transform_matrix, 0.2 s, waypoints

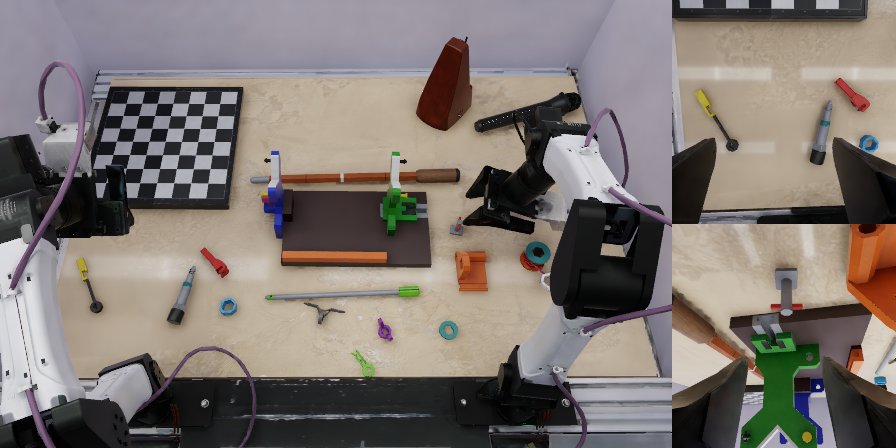R 332 -261 91, 6 25 -97, -98 21 0, 56. L 243 362 231, 64 0 -77, 0 -100 0, 86. Camera -165 -13 957, 48 1 -88, 0 -100 -1
right matrix: -0.205 -0.977 0.056 0.332 -0.944 0.212 0.254 -0.261 -0.260 0.000 -0.966 0.091; gripper: 0.056
left matrix: 0.767 -0.005 0.642 0.243 -0.005 -1.000 -0.002 0.362 0.642 -0.001 -0.767 0.231; gripper: 0.086

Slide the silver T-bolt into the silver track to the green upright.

right matrix: -0.207 -0.977 0.049 0.332 -0.944 0.212 0.252 -0.261 -0.257 0.006 -0.966 0.089; gripper: 0.055
left matrix: 0.766 -0.006 0.642 0.243 -0.005 -1.000 -0.003 0.362 0.642 -0.001 -0.767 0.231; gripper: 0.087
